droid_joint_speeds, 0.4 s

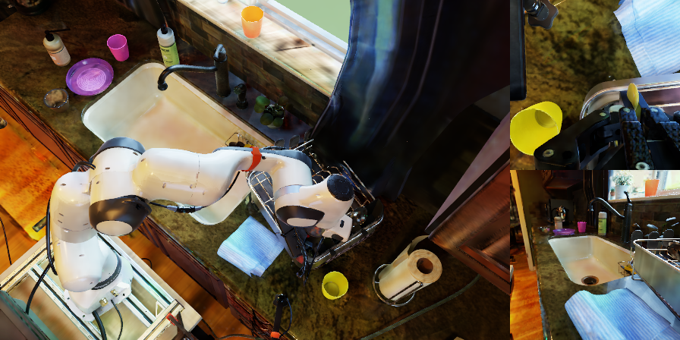R joints -29 20 -16 -99 2 107 -23, 424 -417 177, -19 8 -98, 39 92 0, 8. Camera 45 -585 1409, 34 31 -89, 68 -74 1

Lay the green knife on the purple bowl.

[0.01, -0.31, -0.02, -0.05, -0.09, -0.24, 0.00, 1.00]
